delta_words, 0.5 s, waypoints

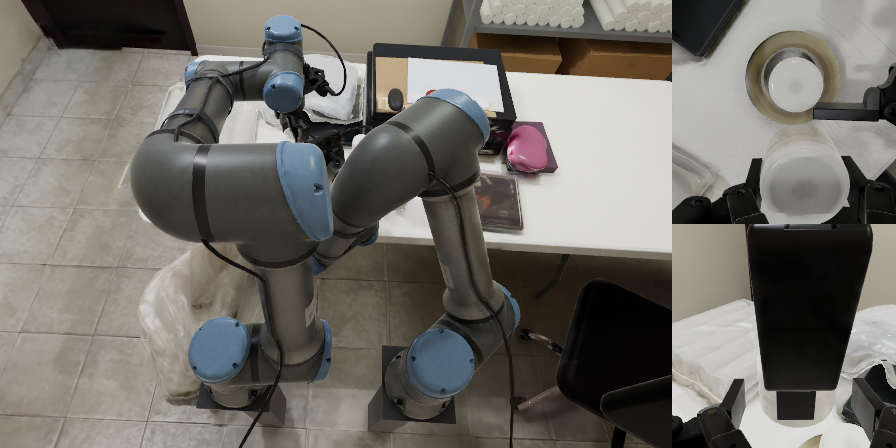R -85 800 740, -58 25 77, 80 0 60, 72. L -95 792 748, 0 100 0, 60 0 -80, 53. Camera 972, 2 85 52, 100 -2 0

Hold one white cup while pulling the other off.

R left 8 down 4 away 9 tipaway 0 close 32 L away 1 tipaway 0 close 13
